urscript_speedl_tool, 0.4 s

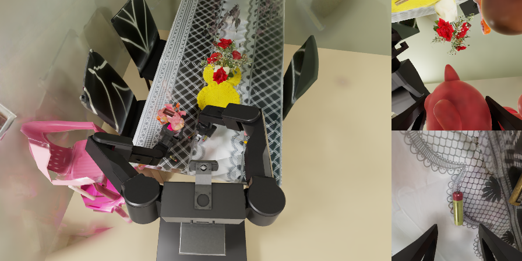R 35 1233 631, 0 100 0, -83 0 56, 47. L -119 1083 616, 49 -6 87, -83 -36 44, 66. Camera 1281, -2 88 47, 100 2 0

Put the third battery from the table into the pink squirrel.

speedl(in_tool([0.006, 0.002, 0.034, -0.01, 0.02, -0.06]), a=5) # right
rq_move(134) # right
speedl(in_tool([0.000, 0.000, 0.000, 0.00, 0.00, 0.00]), a=5) # left
rq_move(191) # left
